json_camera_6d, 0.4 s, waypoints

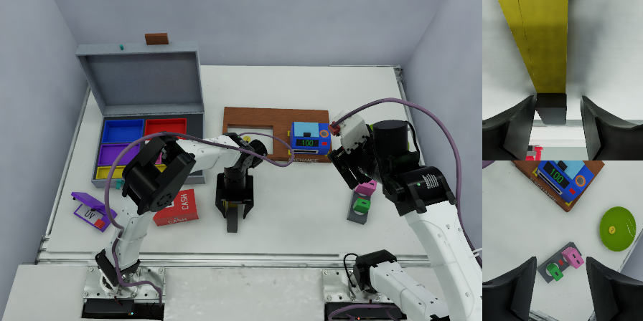R 259 0 823, -23 -28 93, 77 -63 0, 55. L -19 150 1021, -1 63 77, 100 2 0, 50. Camera 976, 0 -49 -87
{"right": {"position": [0.259, 0.000, 0.823], "rotation": [-0.591, -0.721, -0.362, 0.773, -0.635, 0.002], "gripper": 0.055}, "left": {"position": [-0.019, 0.150, 1.021], "rotation": [0.015, -0.775, 0.632, 1.000, 0.018, -0.002], "gripper": 0.050}}

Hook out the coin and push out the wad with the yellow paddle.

{"right": {"position": [0.207, 0.024, 0.852], "rotation": [-0.430, -0.810, -0.399, 0.891, -0.453, -0.041], "gripper": 0.056}, "left": {"position": [-0.023, 0.128, 0.993], "rotation": [0.017, -0.781, 0.624, 1.000, 0.018, -0.005], "gripper": 0.050}}
